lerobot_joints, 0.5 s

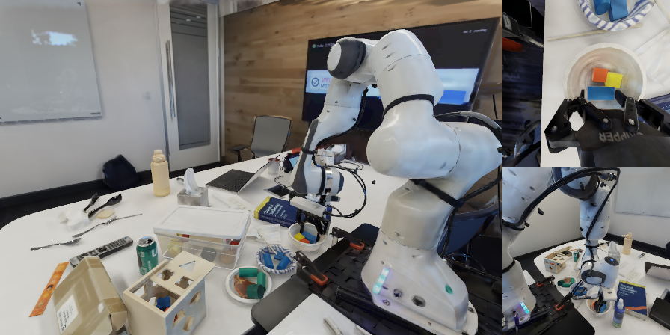R joints -35 42 5 -140 13 178 39, 358 -203 36, -2 10 -99, 100 9 -1, 72. Camera -93 579 633, 68 -65 -33, -68 -73 4
{"j1.pos": -35.2, "j2.pos": 42.2, "j3.pos": 4.9, "j4.pos": -139.6, "j5.pos": 13.2, "j6.pos": 177.9, "j7.pos": 39.5, "grip.pos": 83}

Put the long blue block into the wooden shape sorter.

{"j1.pos": -34.7, "j2.pos": 42.5, "j3.pos": 4.7, "j4.pos": -139.8, "j5.pos": 13.2, "j6.pos": 179.1, "j7.pos": 39.6, "grip.pos": 82}
